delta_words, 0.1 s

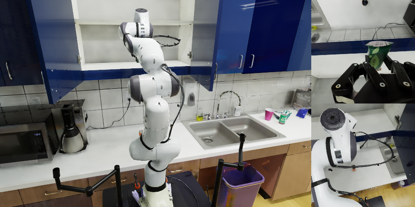R -110 167 1280, -10 83 55, -98 1 -20, 43. Camera 886, 0 36 93, 100 0 0

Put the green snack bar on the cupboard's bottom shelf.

R left 20 down 12 away 97 tipnear 1 tipleft 1 close 40
